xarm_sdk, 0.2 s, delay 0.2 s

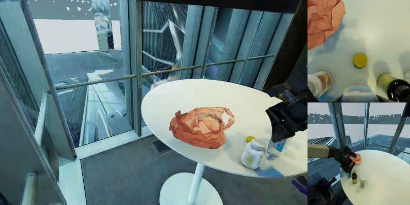R 381 20 90, 47 -2 -88, -2 -100 1, 56. Camera 251 599 440, 76 -42 -49, -48 -88 2
arm.set_servo_cartesian([380.7, 19.9, 89.8, 179.0, -28.1, -0.6])
arm.set_gripper_position(643)

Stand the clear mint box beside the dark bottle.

arm.set_servo_cartesian([399.1, 27.3, 68.7, 181.0, -33.8, 0.2])
arm.set_gripper_position(497)
